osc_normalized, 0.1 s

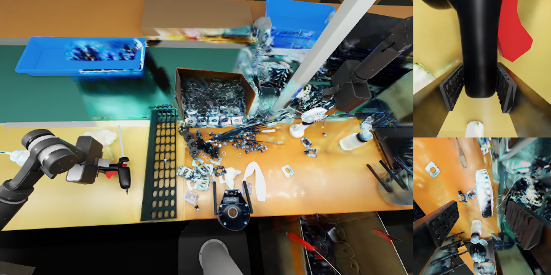R 650 -379 232, -2 -9 -100, 98 -18 0, 60. L 486 475 69, 0 -1 -100, -100 4 0, 34. Camera 323 120 735, 38 -7 -92, -5 -100 6

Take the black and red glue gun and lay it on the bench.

[0.000, 0.000, 0.000, 0.000, 0.000, 0.000, -0.49, -0.004, 0.003, -0.012, 0.001, 0.005, 0.002, 1.00]
